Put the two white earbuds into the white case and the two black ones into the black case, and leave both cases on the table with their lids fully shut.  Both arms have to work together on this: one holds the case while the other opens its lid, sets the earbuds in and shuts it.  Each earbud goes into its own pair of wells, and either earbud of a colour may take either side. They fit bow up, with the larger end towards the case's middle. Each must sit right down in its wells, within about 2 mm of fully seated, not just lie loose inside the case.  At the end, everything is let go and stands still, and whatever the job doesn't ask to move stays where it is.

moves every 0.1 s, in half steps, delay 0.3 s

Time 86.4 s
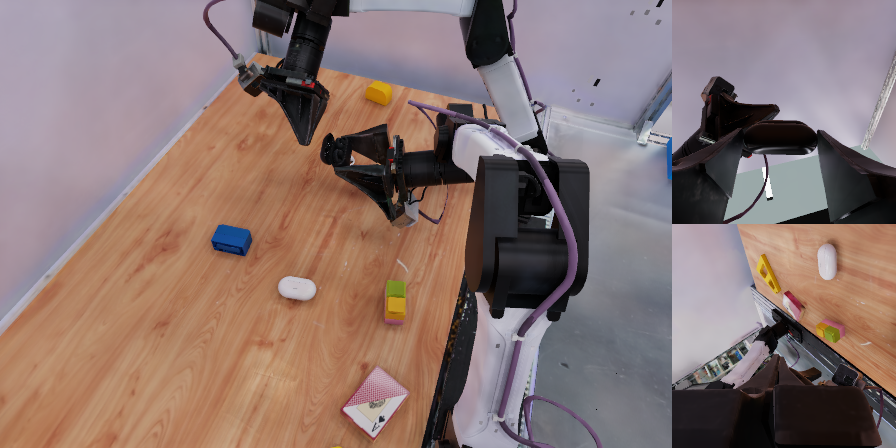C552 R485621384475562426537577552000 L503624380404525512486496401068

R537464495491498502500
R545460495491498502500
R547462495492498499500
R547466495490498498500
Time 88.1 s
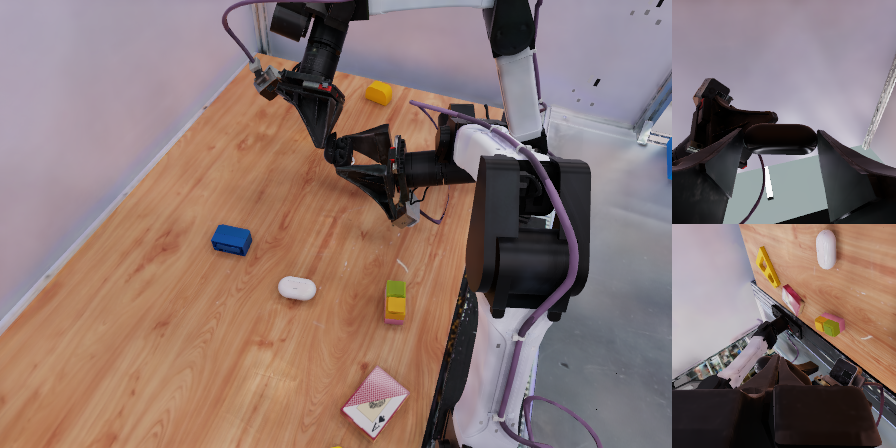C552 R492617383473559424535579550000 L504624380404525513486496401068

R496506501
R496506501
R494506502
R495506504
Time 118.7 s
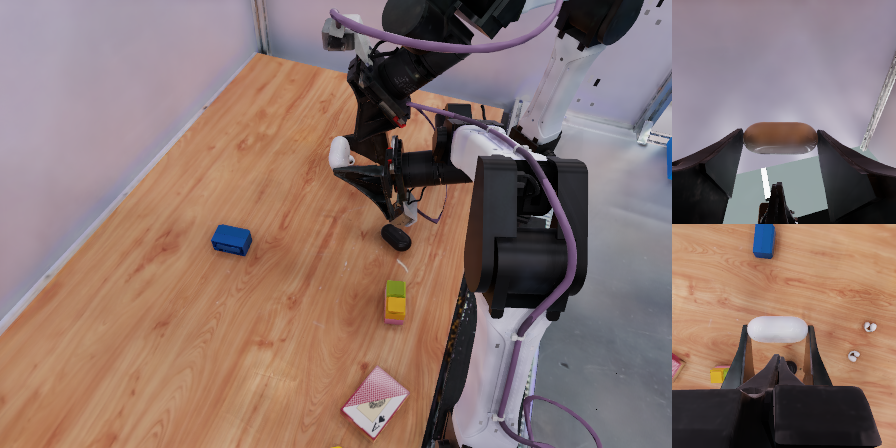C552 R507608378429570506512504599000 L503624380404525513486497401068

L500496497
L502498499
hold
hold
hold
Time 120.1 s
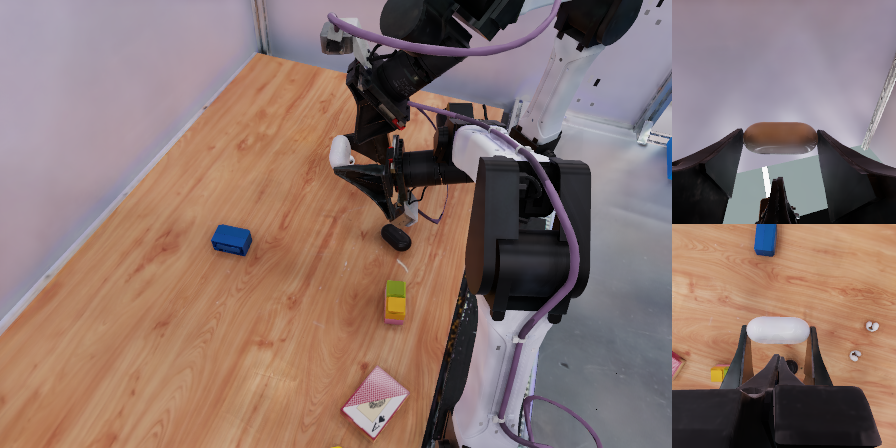C552 R506610377431572505511504599000 L503624380404525513486497401068

R473502504
R478498505
R483498504
R485498504
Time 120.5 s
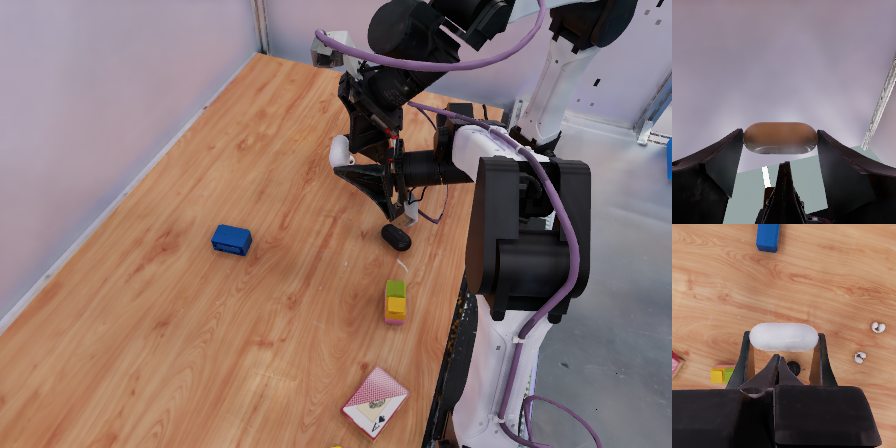C552 R504612376432573504510504599000 L503624380404525513486497401068

R485496504
R485496504
R485496504
R488498504
R491498502
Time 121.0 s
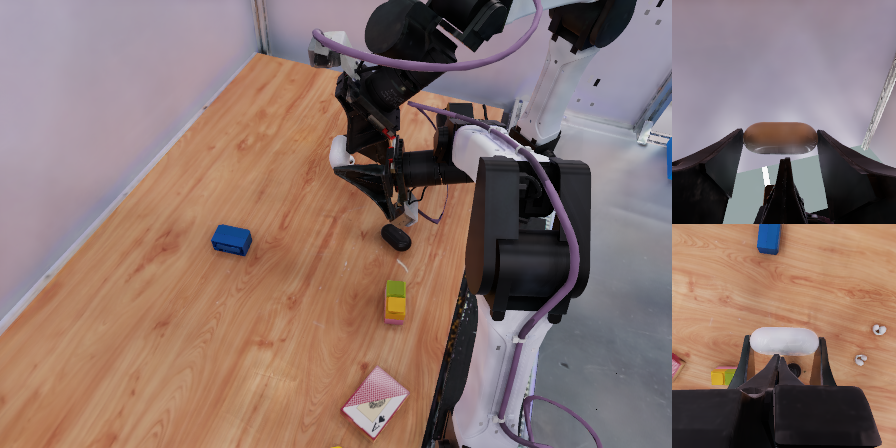C552 R503612377431573504510504599000 L503624380404525513486497401068

R496500501
R496500501
hold
hold
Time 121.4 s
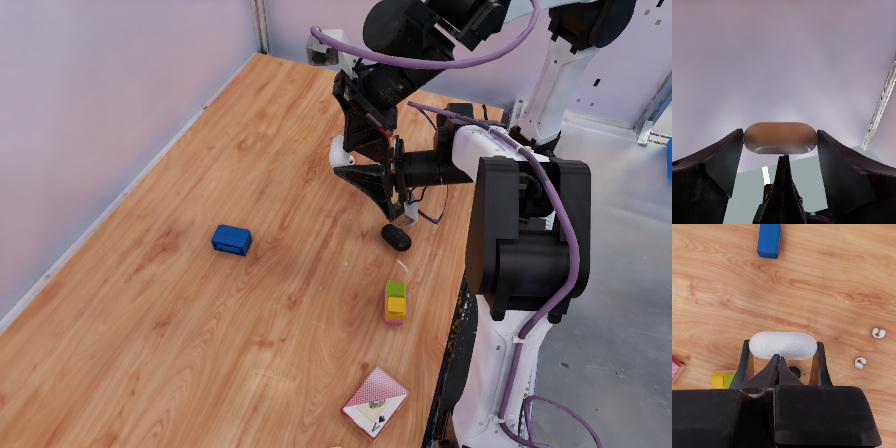C552 R503612377431572504510505599000 L503624380404525513486497401068

hold
hold
hold
R503504500
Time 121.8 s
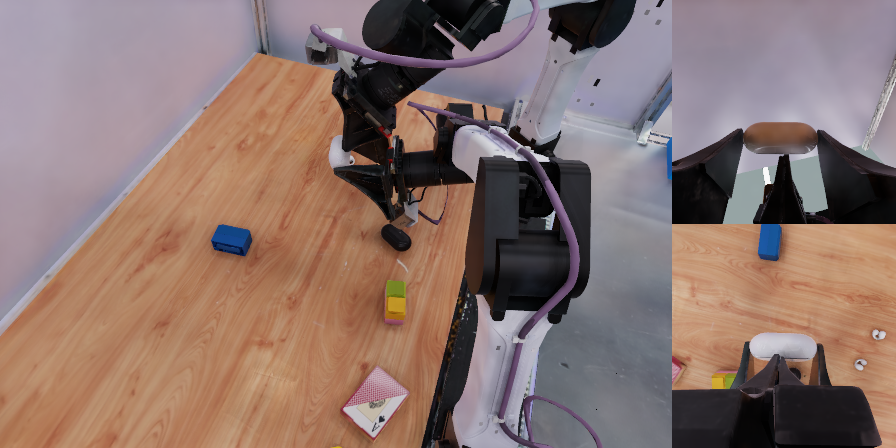C552 R502611377430571504510505599000 L503624380404526513486496401068

R503504500
R503504500
R501506502
R497506503
R491504505
R488504507500502497500
R482500507
R479496506
R479490506 L500494500
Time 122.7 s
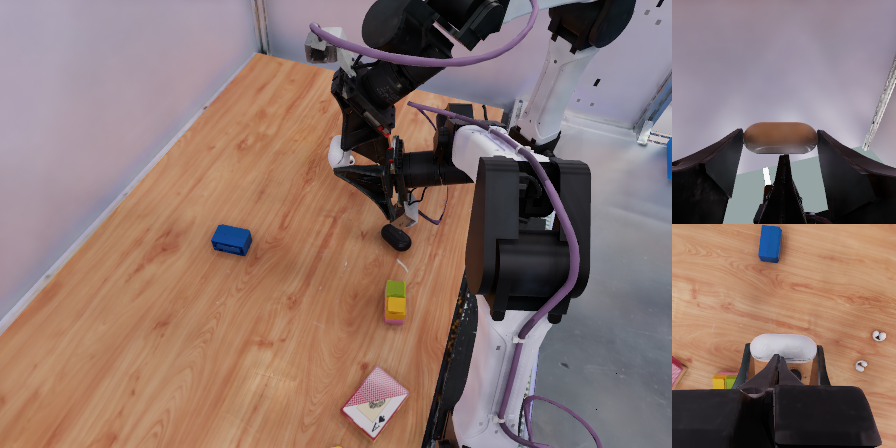C552 R501611377430571503510506599000 L503624380404526513485496401068

R481490508 L503492500
R487492506 L503494500
R494486502 L503496500
R503480500
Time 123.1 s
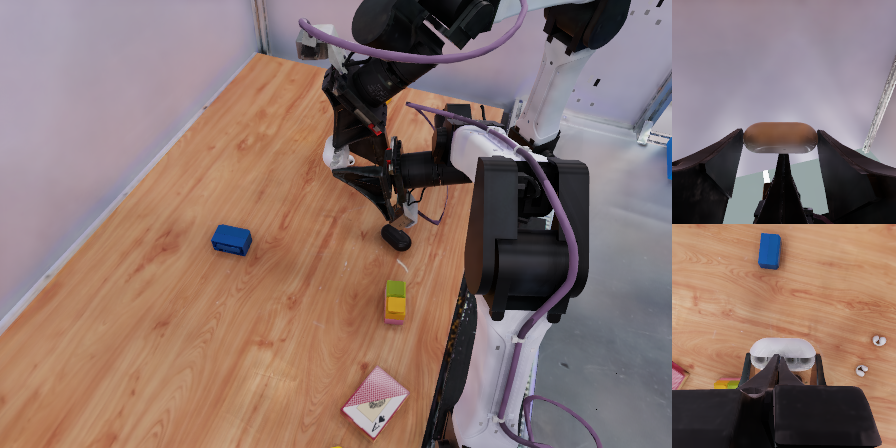C552 R497611378430571505512506599000 L503624380404526513486496401068

R506480501
R506484501
R506484501
R506486501
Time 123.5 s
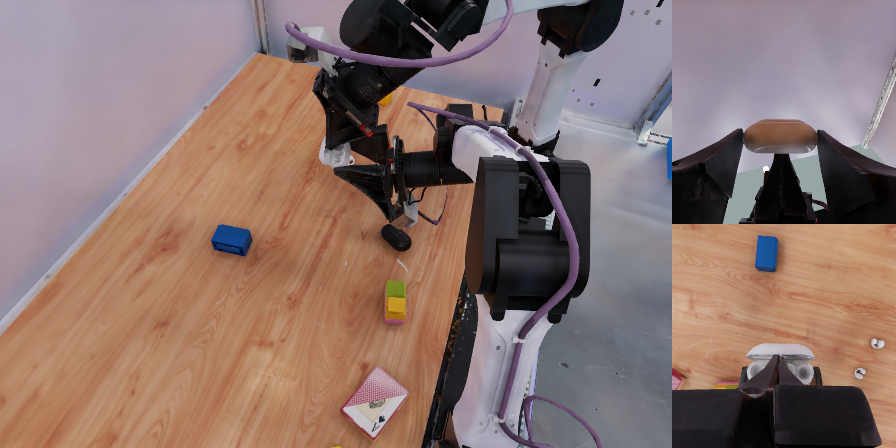C552 R496612378430572505512505599000 L503624380404525513486496401068

R506494501
R506500501
R504502502
hold
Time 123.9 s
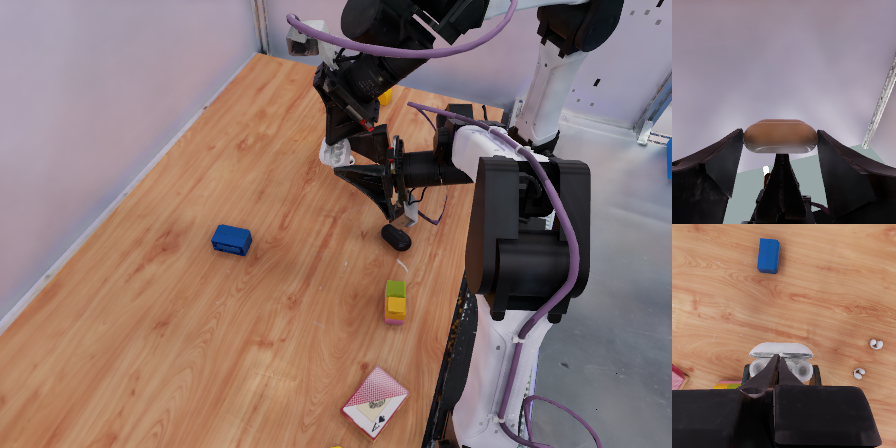C552 R496610378430571504511505599000 L503624380404525513486496401068

hold
hold
R504494499
R507488499
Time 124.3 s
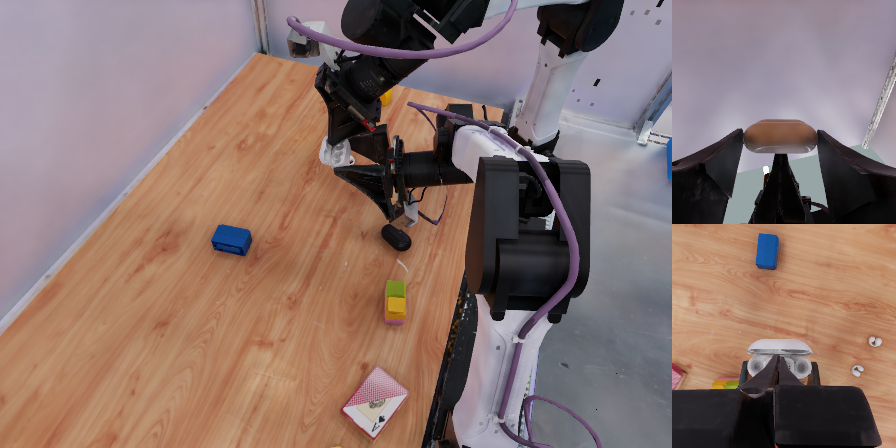C552 R497610378431572504511505599000 L503624380404525513486496401068

R520474496 L499502498
R530458496499498498500 L499504496
R537454501505494493514 L498502476
R540456508511490486506 L497502456
R533492535524486475507 L495500434
R522530559535482464500 L496490426
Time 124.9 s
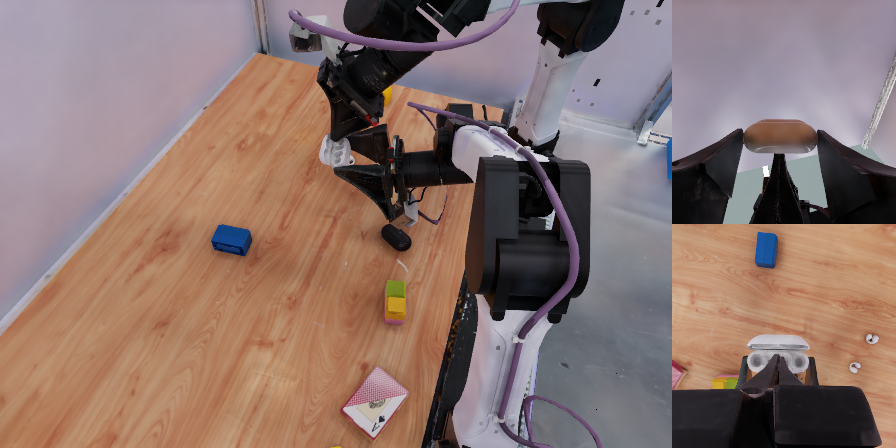C552 R499606379431573504511505599001 L503624380404525513486496401068

R519582593548476451511 L495488434
R517608615553474444509 L497492446
R523620620552464440515 L499500470
R534630617548458435509 L499504486
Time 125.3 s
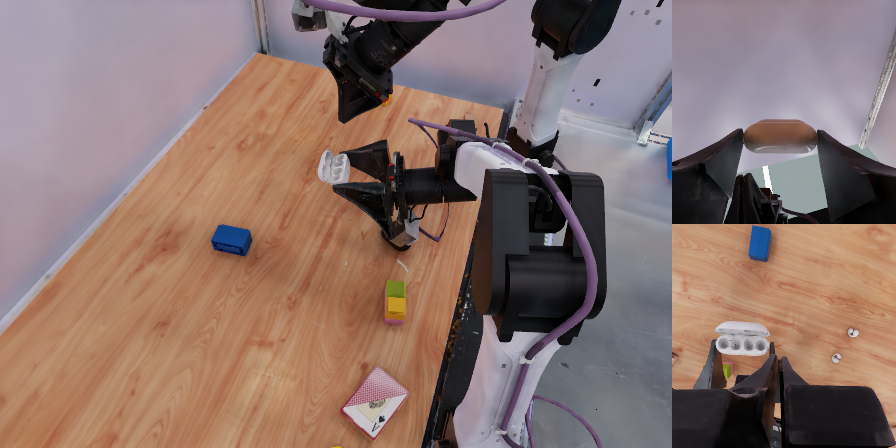C552 R500604385439579509504492600008 L503624369404525513486495401068

R545640600540446426515 L498506494
R552646589532440422509 L499506496
R567650569520432417515 L499506496
R578654555512428413509 L498504494
